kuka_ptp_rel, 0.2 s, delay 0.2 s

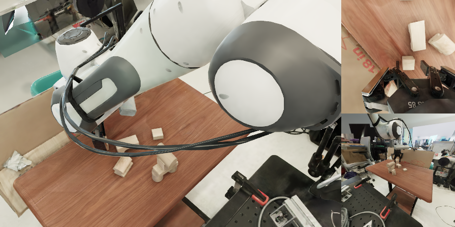R joints 6 42 2 -96 -3 139 -49, 670 97 33, 0 0 -100, -86 51 0, 58. Camera 161 310 736, 49 -45 -75, -68 -73 0

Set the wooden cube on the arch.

PTP_REL {A1 0.02, A2 -0.09, A3 0.00, A4 -0.05, A5 0.00, A6 -0.05, A7 0.02}
GRIP(57.7)
